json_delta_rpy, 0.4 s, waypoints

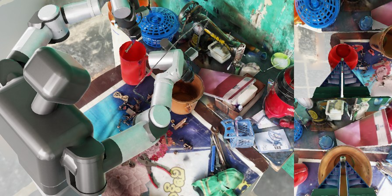R 625 -72 176, 56 1 -83, 2 -100 0, 15. L 558 197 250, 27 -1 -96, -4 -100 0, 6. Camera -202 -676 1540, 38 40 -83, 72 -69 0

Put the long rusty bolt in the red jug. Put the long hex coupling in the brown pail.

{"right": {"position": {"x": 1.4, "y": -4.2, "z": -48.2}, "rotation": {"roll": 0.7, "pitch": -0.1, "yaw": 0.0}, "grip": 0.00}, "left": {"position": {"x": 1.0, "y": -0.6, "z": -38.1}, "rotation": {"roll": -0.1, "pitch": 0.1, "yaw": 0.0}, "grip": 0.00}}
